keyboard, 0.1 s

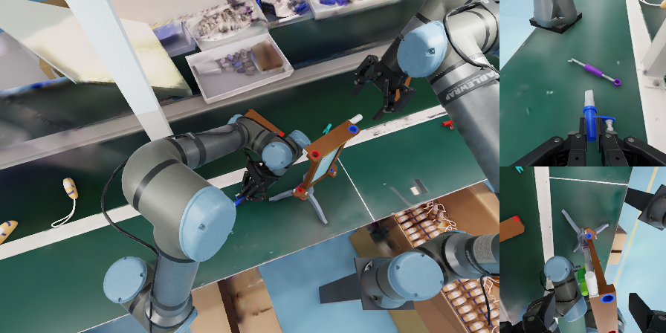R 277 559 457, -36 90 -25, 42 -8 -90, 88. L -44 954 368, -64 69 -35, -49 0 87, 15. Camera 1008, -2 89 46, 100 2 0

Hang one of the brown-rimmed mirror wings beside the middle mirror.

R> f3 w7 i1 x1 L> x15
